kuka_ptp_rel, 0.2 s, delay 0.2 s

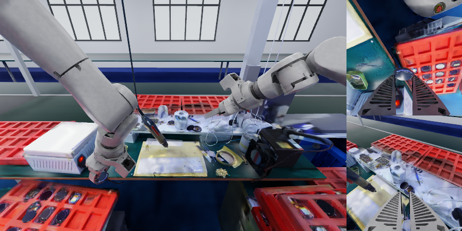R joints 14 -70 -44 -119 114 -66 -28, 589 -138 216, 58 40 -71, 57 -82 0, 19. L joints -91 19 152 -140 -59 56 -26, 393 305 69, 20 45 -87, -92 39 -1, 44. Base. Camera 43 23 539, 86 0 -51, 0 -100 0

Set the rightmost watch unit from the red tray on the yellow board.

R: GRIP(20.1)
L: PTP_REL {A1 2.46, A2 -6.41, A3 -3.98, A4 3.96, A5 2.06, A6 -0.20, A7 -1.90}
L: GRIP(33.4)
